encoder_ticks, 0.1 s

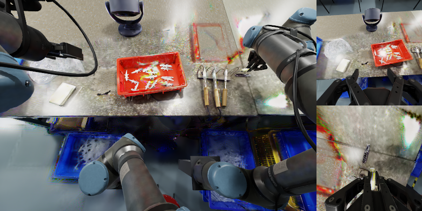R joints -104 -112 -92 -65 91 62, 570 -533 133, 1 -2 -100, -97 -24 -1, 17. L joints -46 -54 -109 -85 71 42, 381 306 428, 50 -1 -86, -3 -100 -1, 88. Camera 80 6 753, 37 1 -93, 1 -100 0
860,771,999,1313,3081,2748,17,1522,1431,803,1086,2855,2521,88

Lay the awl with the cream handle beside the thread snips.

772,777,1001,1297,3088,2807,0,1522,1431,803,1086,2855,2521,88
